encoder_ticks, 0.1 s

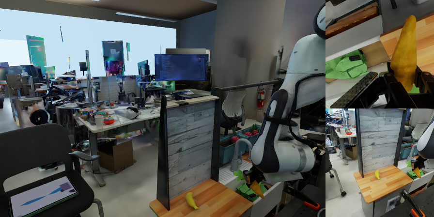R joints -13 40 6 -142 21 202 -9, 485 -107 115, 30 -11 -95, 35 94 0, 27. Camera 115 603 636, 81 -53 -25, -54 -84 0
1897,2503,2119,434,2282,4349,1947,27

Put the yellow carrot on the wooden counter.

1979,2523,2091,490,2326,4309,1942,0
